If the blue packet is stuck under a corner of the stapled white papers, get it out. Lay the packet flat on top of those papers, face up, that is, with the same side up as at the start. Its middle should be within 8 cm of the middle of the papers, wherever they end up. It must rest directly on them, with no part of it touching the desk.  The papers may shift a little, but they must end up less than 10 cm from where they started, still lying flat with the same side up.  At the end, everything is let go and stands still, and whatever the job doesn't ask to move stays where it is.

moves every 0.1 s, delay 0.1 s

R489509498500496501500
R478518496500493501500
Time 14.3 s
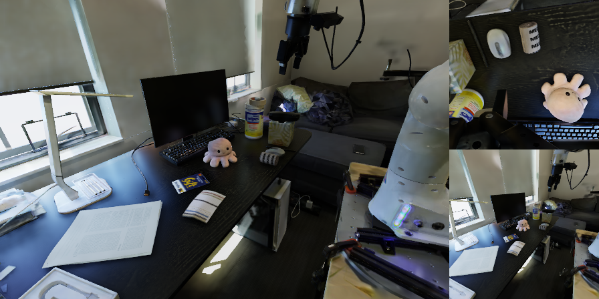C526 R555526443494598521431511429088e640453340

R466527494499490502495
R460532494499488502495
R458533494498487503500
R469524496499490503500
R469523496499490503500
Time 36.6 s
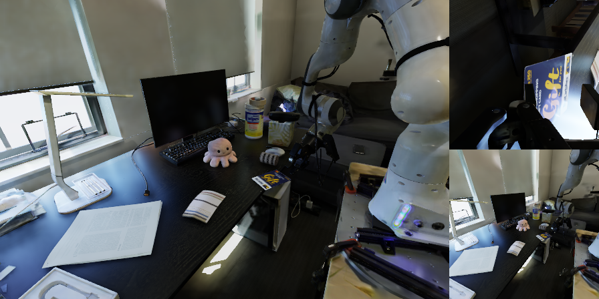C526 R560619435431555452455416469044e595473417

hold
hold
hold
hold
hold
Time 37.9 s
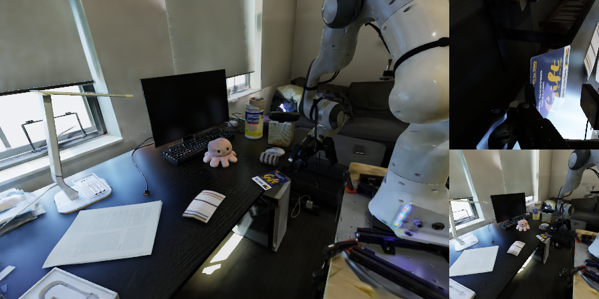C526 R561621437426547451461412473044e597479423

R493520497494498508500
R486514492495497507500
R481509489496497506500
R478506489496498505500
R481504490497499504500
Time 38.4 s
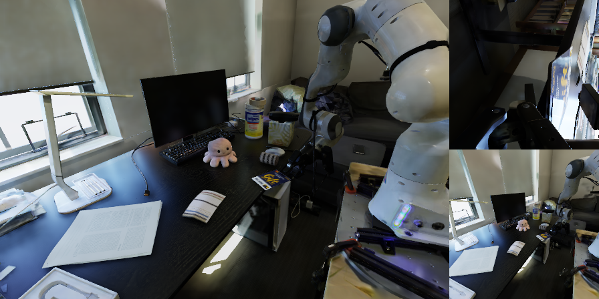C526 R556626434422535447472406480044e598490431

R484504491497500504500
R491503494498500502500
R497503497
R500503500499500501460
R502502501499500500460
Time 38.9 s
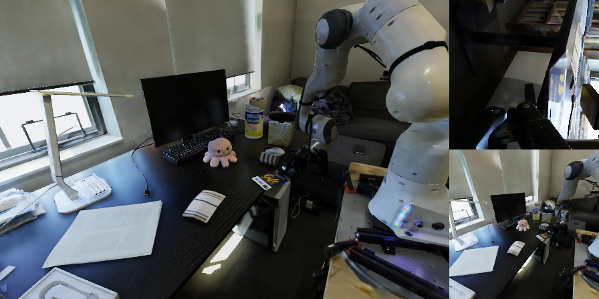C526 R552627432421531447474405482042e597492431

R502502501500500500460
R502502500500500500467
R501501499500499500475
R501501499500499500484
R502503500500499499491
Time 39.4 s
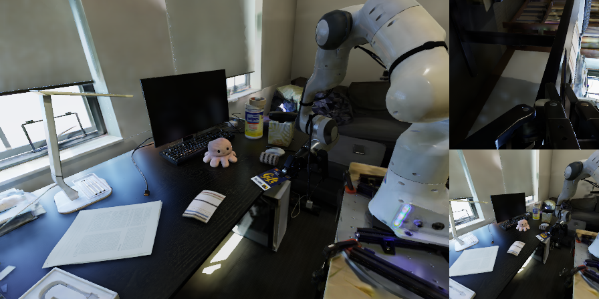C526 R552626432421529447476404483007e598492432

R503508500501499497493
R504509500502499497494
R504510500502499496494
R504510500502499496495
R504511500502499496495
R504511500502499496495
R504511500502499496495
R504505500502499496495
R504499500502499496495
R503485500502499496495
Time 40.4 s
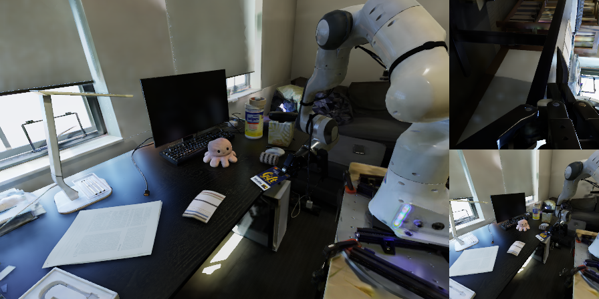C526 R551624432420527447478404485005e598491431

R503472499502499496495
R498459496502499495500
R494450491501499494500
R495458489501499494500
R497470487500498494500
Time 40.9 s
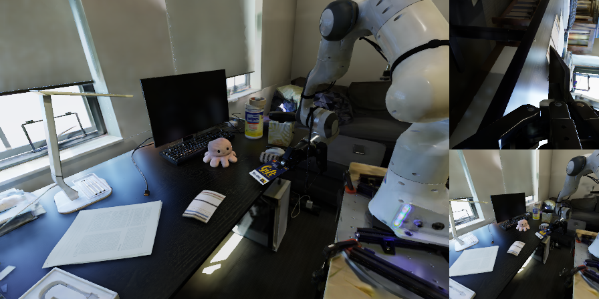C526 R549613434419527447479404483002e599485428

R500483486500498494497
R502493487500498494497
R503498488500499495497
R503499490499499495497
R502497492500499496497
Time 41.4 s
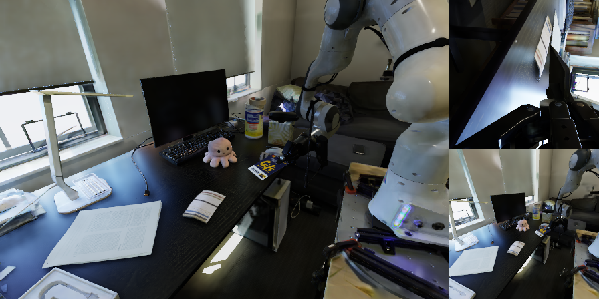C526 R549610432420528447477404483002e599479424

R501496496500499497497
R500496498
R500497500
hold
hold
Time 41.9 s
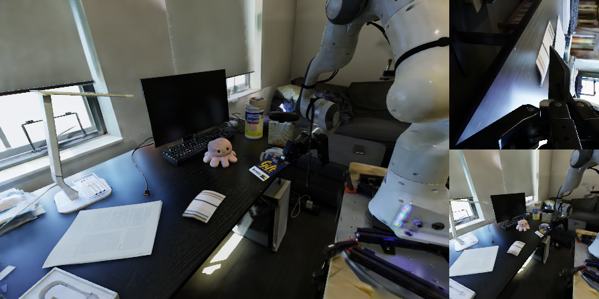C526 R549609431422531446475405482002e599477422

R500502501
R500503501
R500502501
R500502501
R500502501
R500502501
R500502501
R500502501
R500502501
R500501502
R500501503
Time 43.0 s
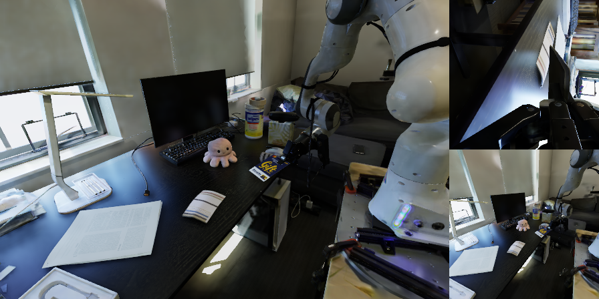C526 R549609430422531446474405483002e599477422

R500500503
R500500502
R499499501
hold
hold
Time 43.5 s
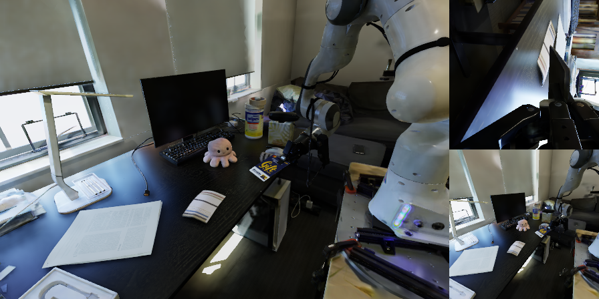C526 R549609431422531446474405483002e599477422

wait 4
R487496495500499500498
R474492489501498499498
R462489484501497498497
R456487482502496497498
R454486480502496495497
R467488485502498494498
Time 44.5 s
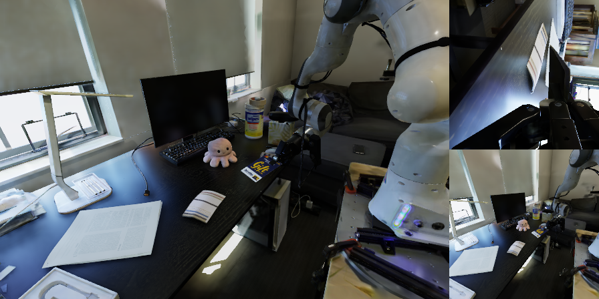C526 R539607427423529443478404481002e596476421

R468487484502499494498
R468486484502499494498
R464485481502499494498
R472488484502500494498
R470488482502500494498
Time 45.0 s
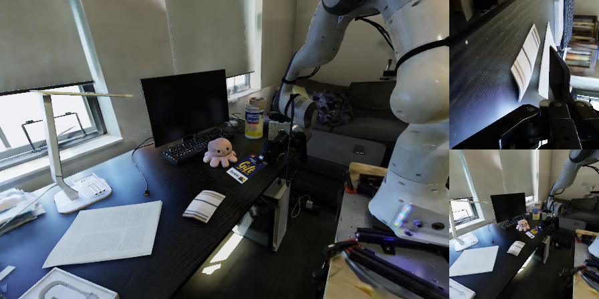C526 R525603422427532439477405478002e591473415

R468488481502499494498
R464487480502499493498
R472489484502500494498
R470488484502499494498
R468488484502499494498
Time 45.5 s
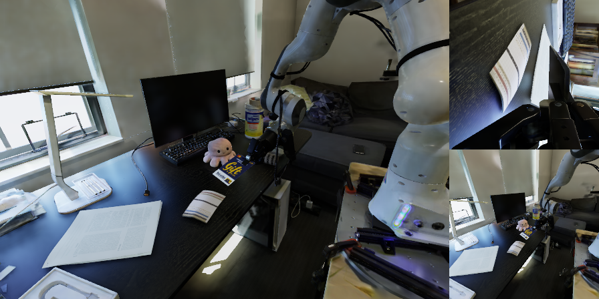C526 R512600415431535437476406476002e587470410

R462487483502499494498
R469490487502500494498
R466492486502499494498
R464494486502499495498
R459495485502499495498
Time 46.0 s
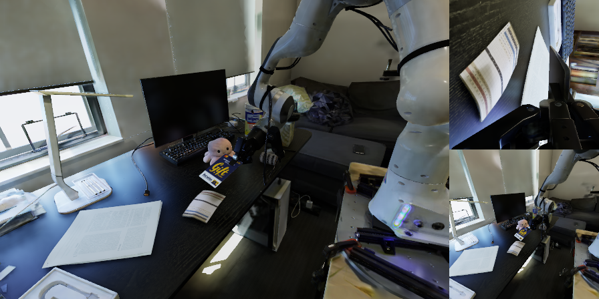C526 R500596409434537434474407473002e584468406

R468497489502500495498
R466501487502499495498
R463505487502499495498
R458508485501499495498
R465509488501500495498
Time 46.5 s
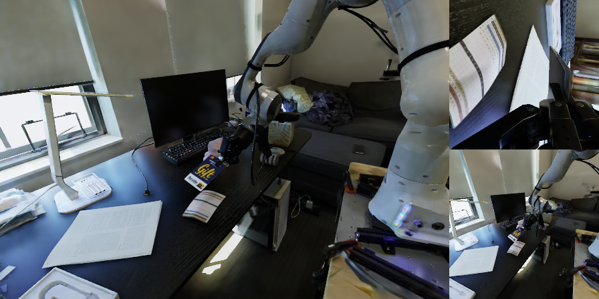C526 R487594403438541433473409469002e579469403

R463512487501499495498e476512494
R461513487501499495498
R455513486501499495498
R464512490501500495498
R462513489501500495498
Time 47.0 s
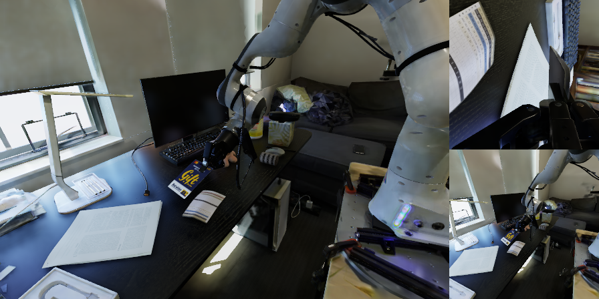C526 R474596397443543430472410467002e572473401

R460513488502499495498
R455514486502499495498
R464513488502499496498
R463514486502498495498
R461515486502497495498
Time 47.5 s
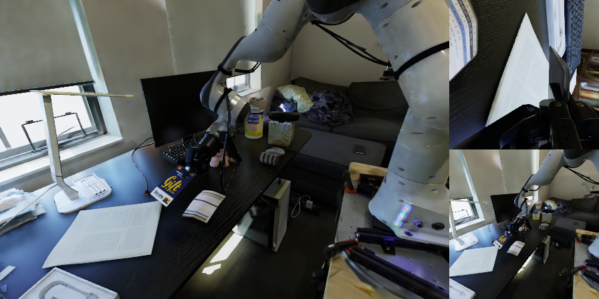C526 R462597393445545430472411465002e566477400

R456515485502497495498
R464514488502498495498
R463515486502498495498
R461516485502497495498
R456515484503497495498
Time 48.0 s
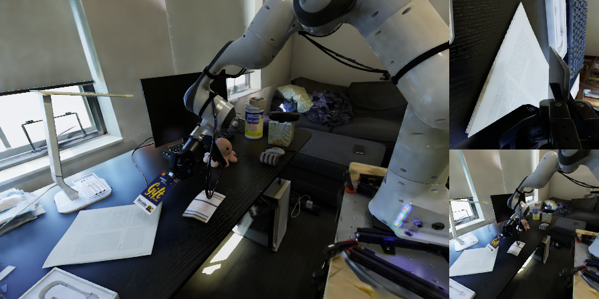C526 R449599387449546428471411463002e559484399

R463514487503498495498
R461515485503498495498
R459516484502498495498
R454516483503497495498
R463515488502498496498
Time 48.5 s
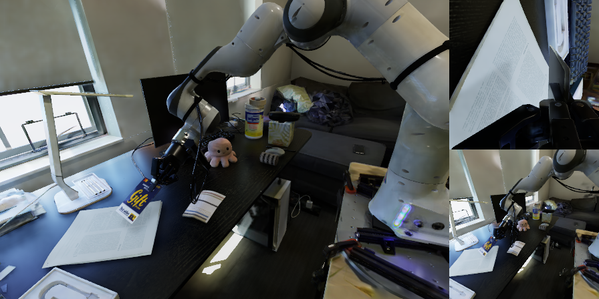C526 R437601382453549426471413461002e552492397

R461519487503498496498
R462521487503498496498
R463521488503499496498
R466523487502499496498
R471523489502499496498
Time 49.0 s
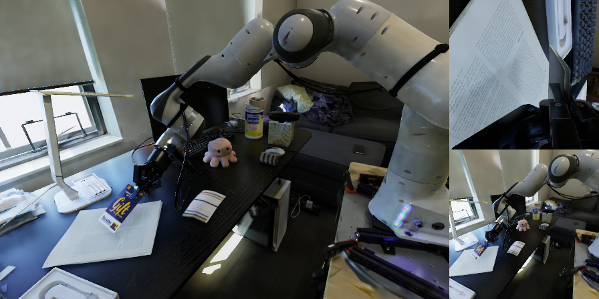C526 R424604377456550426471414459002e546503394

R476523490502500497498
R480520492502500497498
R485516493501500497498
R487514494502500497498
R489513494502499497498
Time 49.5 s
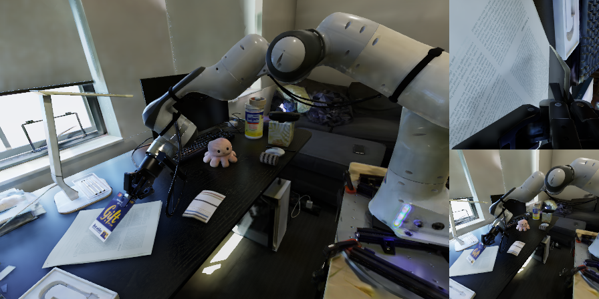C526 R417610375456551426470414459002e542512392

R490512493502499497498
R490513491501499497498
R490513490501499497498
R492512491501499497498
R495510491501499497498
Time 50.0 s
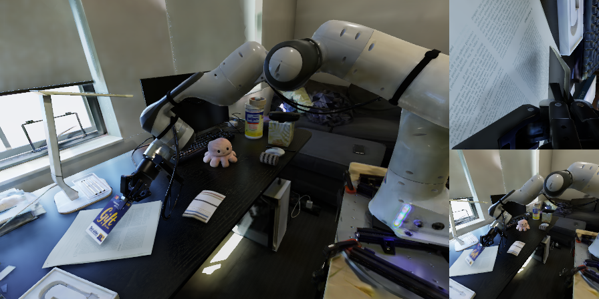C526 R414612374456551426470414459002e541517391

R497507492501499497498
R498506493501499497498
R499505493501499497498
R499505493501499497498
R500505493501499497498
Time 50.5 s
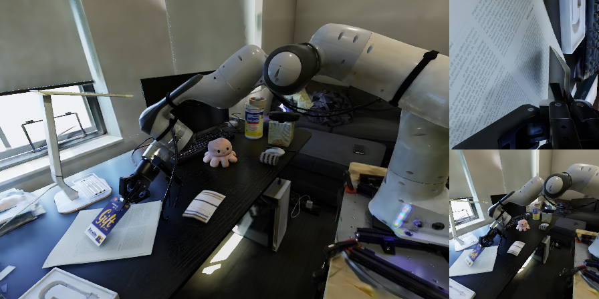C526 R414613374456551426470414459002e541519391

R500504494
R500502497
hold
R501499503
R501499503
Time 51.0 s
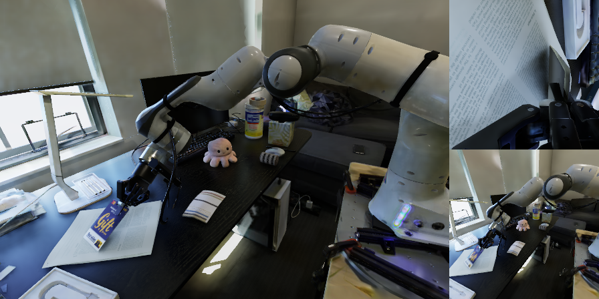C526 R413614372458553426468416457002e540519389

R501499502
hold
hold
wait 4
R500503498500500501514
R500508499500500501509
